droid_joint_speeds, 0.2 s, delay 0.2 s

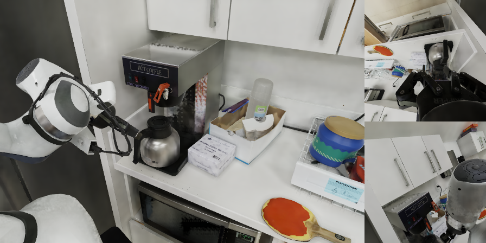R joints -13 -39 74 -156 3 162 56, 340 350 257, 64 -3 -77, -3 100 -6, 62. Camera -6 -202 703, 61 58 -54, 69 -72 0

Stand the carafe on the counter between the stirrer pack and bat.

[-0.30, -0.19, 0.37, 0.12, 0.03, 0.14, 0.21, 0.34]
